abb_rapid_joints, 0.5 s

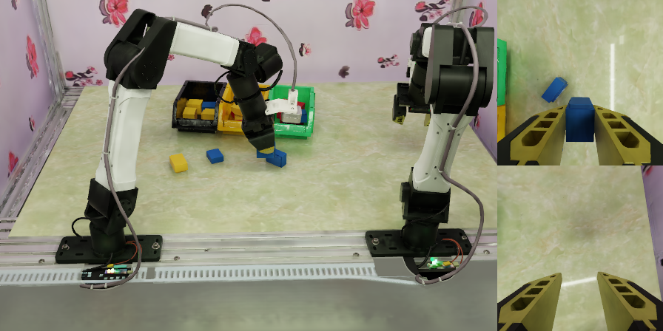R joints -10 75 56 -49 0 0, 290 -357 121, 37 -7 -93, -18 -98 0, 47. L joints -47 109 84 -50 14 45, 254 -20 81, -2 -35 -94, -100 5 0, 31. Camera -835 50 748, 83 -2 -55, -2 -100 0
T_ROB_R: MoveAbsJ [-10.0,75.4,56.1,-48.5,-0.1,0.0], vmax, fine, tool0;
T_ROB_R: g_MoveTo 47.3;
T_ROB_L: MoveAbsJ [-47.4,108.5,83.5,-50.1,14.5,45.1], vmax, fine, tool0;
T_ROB_L: g_MoveTo 30.6;

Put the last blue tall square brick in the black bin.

T_ROB_R: g_MoveTo 47.9;
T_ROB_L: MoveAbsJ [-29.6,114.2,105.3,-71.7,22.5,64.0], vmax, fine, tool0;
T_ROB_L: g_MoveTo 20.1;
